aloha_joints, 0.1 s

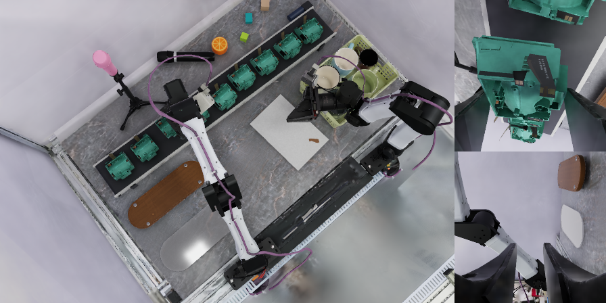R joints 16 95 20 72 -41 87, 293 -79 166, 55 84 -3, 0 -3 -100, 26. L joints -14 142 142 -76 -5 74, 518 229 123, 26 3 -97, -96 -5 -26, 66. Camera 138 300 1402, 15 -12 -98, -62 -78 0
[-0.238, 2.471, 2.480, -1.334, -0.090, 1.284, 0.78, 0.274, 1.654, 0.353, 1.250, -0.715, 1.512, 0.30]

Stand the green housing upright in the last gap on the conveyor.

[-0.243, 2.519, 2.491, -1.419, -0.143, 1.354, 0.53, 0.274, 1.654, 0.353, 1.250, -0.715, 1.512, 0.30]
